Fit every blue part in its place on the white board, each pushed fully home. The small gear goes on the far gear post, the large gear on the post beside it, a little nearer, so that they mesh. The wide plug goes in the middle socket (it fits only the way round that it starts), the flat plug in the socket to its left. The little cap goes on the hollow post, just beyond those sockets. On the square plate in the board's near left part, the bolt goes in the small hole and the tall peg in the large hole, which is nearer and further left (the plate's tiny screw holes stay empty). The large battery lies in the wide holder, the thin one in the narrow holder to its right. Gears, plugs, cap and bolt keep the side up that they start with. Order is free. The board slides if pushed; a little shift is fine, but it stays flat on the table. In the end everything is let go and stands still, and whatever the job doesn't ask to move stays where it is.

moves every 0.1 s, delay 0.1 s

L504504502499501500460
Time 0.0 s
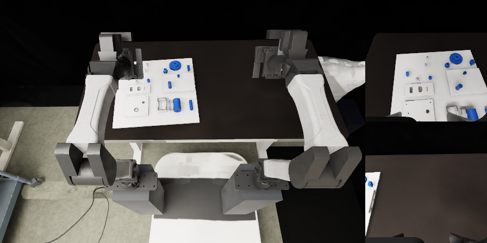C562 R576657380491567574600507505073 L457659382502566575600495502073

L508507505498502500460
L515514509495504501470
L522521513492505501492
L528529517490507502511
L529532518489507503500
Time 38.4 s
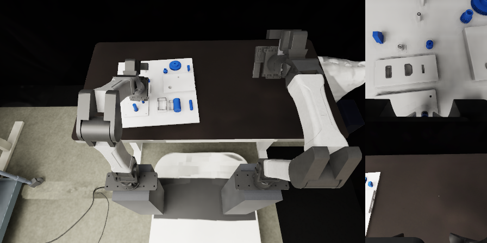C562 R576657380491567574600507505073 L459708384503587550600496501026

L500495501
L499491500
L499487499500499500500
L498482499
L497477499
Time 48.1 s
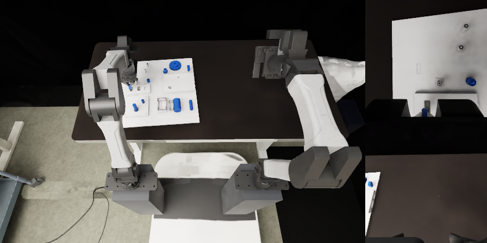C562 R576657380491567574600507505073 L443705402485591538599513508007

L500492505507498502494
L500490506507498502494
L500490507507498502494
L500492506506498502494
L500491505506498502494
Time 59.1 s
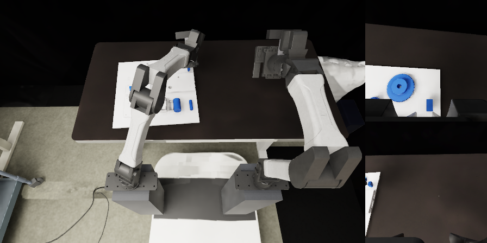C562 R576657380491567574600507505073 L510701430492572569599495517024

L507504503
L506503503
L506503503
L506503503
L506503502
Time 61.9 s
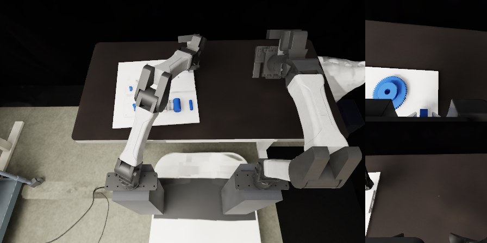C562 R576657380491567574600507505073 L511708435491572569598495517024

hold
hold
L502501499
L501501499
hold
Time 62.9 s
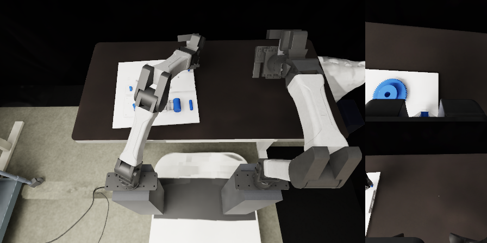C562 R576657380491567574600507505073 L511708435492571570599495516010

L499501499500499500491
L499501499500499500491
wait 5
L499496499
L499492499
L499483499
L498475499
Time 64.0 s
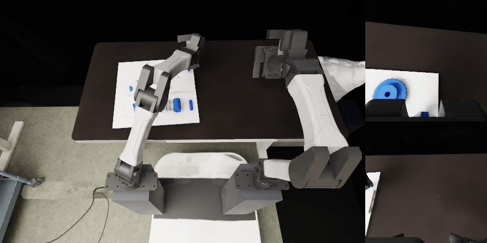C562 R576657380491567574600507505073 L511708435492572569598495517010

L498466499
L497459500
L494459498
L491461495500501501491
L485462491
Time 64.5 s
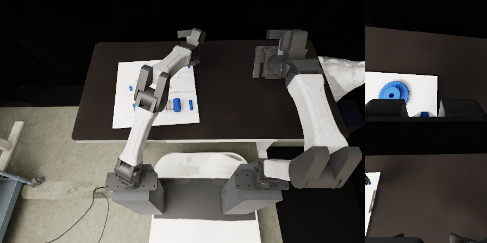C562 R576657380491567574600507505073 L511703435491573568598496517010

L480458491
L472456488502502501491
L467461484502502502491
L463471481501503502491
L463478481501504502491
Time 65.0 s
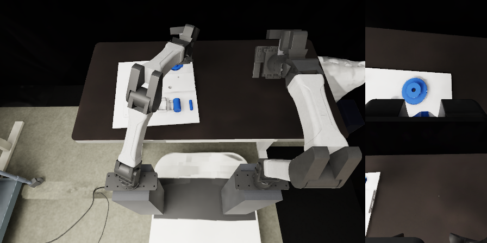C562 R576657380491567574600507505073 L498695428487574566598500519010

L473482487502505501491
L474481489503505501491
L474479489504506500491
L475478488504506500491
L471477487504506501491
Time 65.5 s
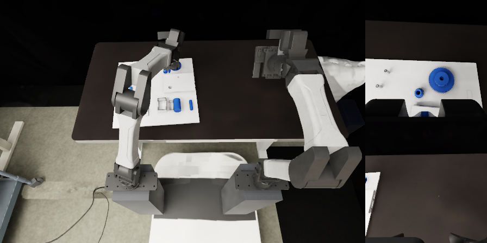C562 R576657380491567574600507505073 L485697421485576564598504518010

L468476489505505501491
L472479489504505501491
L470481487503506501491
L469482487503506501491
L473483487503506501491
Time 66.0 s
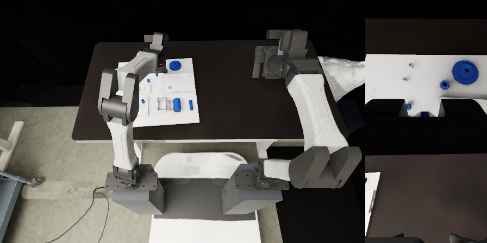C562 R576657380491567574600507505073 L470696414484576563598508516010

L471483487503506502491
L470483487504506502491
L477485489503506501491
L477489490503506501491
L480493492503506502491
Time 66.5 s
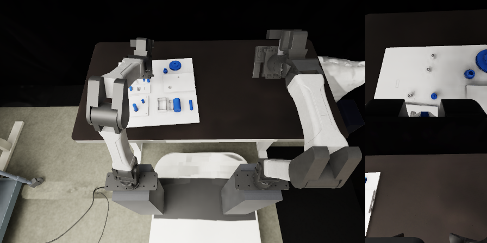C562 R576657380491567574600507505073 L458696408482576563598510516010

L487494493503506501491
L490499495503506501491
L494500499504505500491
L495499500505505500491
L497499501505504500491
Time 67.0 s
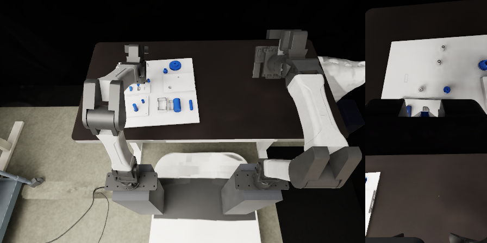C562 R576657380491567574600507505073 L452702404482577562598512513010

L499497504505504500491
L501496505505504499491
L501496505505503499491
L501497504504503499491
L501499503503503500491
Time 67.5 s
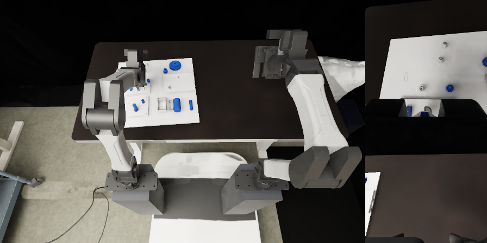C562 R576657380491567574600507505073 L452704404483575564599512513010

L501500503502503500491
L501502503502503500491
L502502502501503499491
L502501501
L502501501
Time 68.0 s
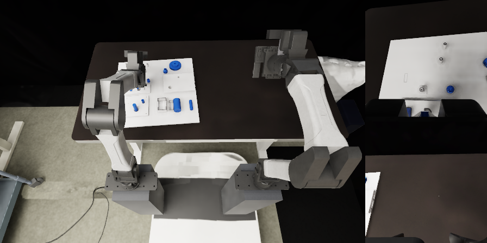C562 R576657380491567574600507505073 L451705405483574565599512513010

hold
L501503500
L501506499498503500491
L500509498498502500491
L500510498497502500491
L501510498497502500491
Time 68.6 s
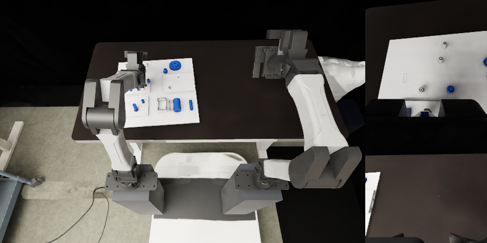C562 R576657380491567574600507505073 L451706404483574565599512512010

L501508498497502500491
L501507498
L501508498498502500491
L501508498497502500491
L501509497497502500491
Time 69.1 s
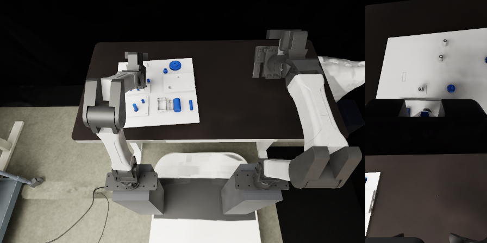C562 R576657380491567574600507505073 L451707405483575565599512511010

L501509496496502500491
L501509496496502500491
L501509496496502500491
L501509496496502500491
L501509496496501500491
L501509495496501500491
L501509495496501500491
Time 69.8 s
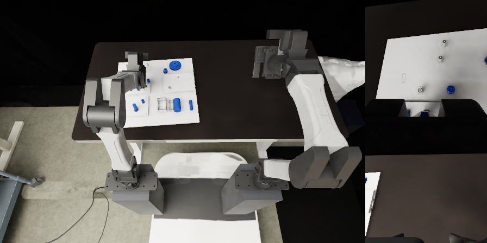C562 R576657380491567574600507505073 L451707405484574565599512510010

L501509495496501500491
L506508497497502498491
L511508499497503497491
L516508500497504496491
L519507501497505495491
L519506502497505495491
L521506502498506494491
L521506502498506494491
L521506502499505494491
L516506501500504492491
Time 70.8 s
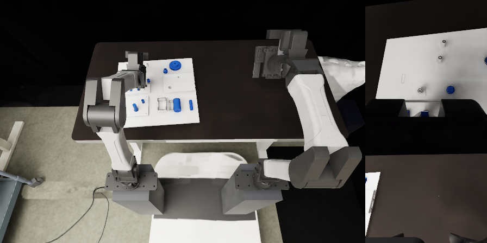C562 R576657380491567574600507505073 L451707405484575564599512510010

L512506500501503490491
L508506500502502488491
L506507499503502487491
L507507499504502487491
L505508498504501488491
L503509498504500489491
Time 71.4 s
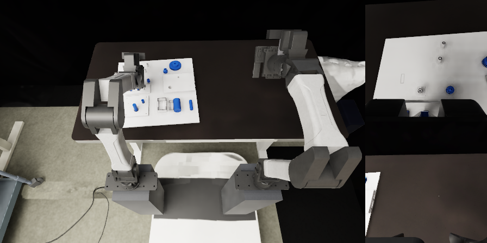C562 R576657380491567574600507505073 L451707405491573567599504510010

L502509498503499490491
L502512498501500492491
L503514498500500495491
L503514498499500496491
L503514497499500497491
